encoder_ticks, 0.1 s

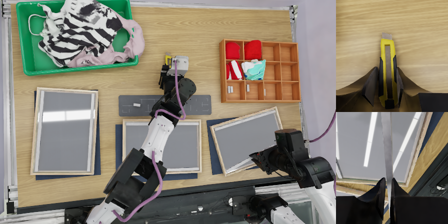R joints 11 71 52 -67 9 78, 192 -259 91, 7 -13 -99, -92 -38 -2, 10. L joints -34 130 81 20 -28 -16, 520 38 21, 89 -4 -44, -4 -100 3, 28. Camera 304 199 864, 7 -18 -98, -2 -98 18
2171,2857,2637,1290,2146,2935,10,1656,3531,2969,2278,1734,1861,28

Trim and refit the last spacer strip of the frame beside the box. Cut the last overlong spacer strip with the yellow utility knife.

2091,2797,2553,1314,2161,2936,0,1654,3536,2958,2305,1711,1871,0
